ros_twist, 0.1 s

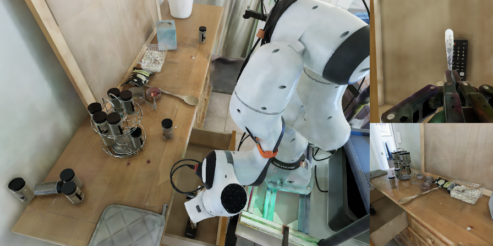R 248 245 207, 33 -24 -92, -94 -13 -30, 4. Camera 169 579 1074, 24 -60 -77, -93 -37 0

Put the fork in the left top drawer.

twist: {linear: {x: 0.034, y: -0.023, z: -0.105}, angular: {x: 0.03, y: -0.15, z: 0.08}}
gripper: {position: 0.000}
